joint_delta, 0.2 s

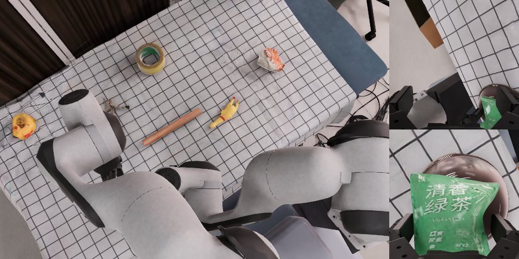R joints 51 29 9 -114 -8 142 134, 307 274 57, 0 -1 -100, -91 42 0, 79. L joints -17 3 32 -124 14 94 -102, 366 413 223, -58 11 -81, 74 -34 -57, 85. Camera 227 242 1184, 20 -10 -97, -44 -90 0

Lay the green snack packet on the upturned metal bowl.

R498500502499502503499501 L500500500500500500500499
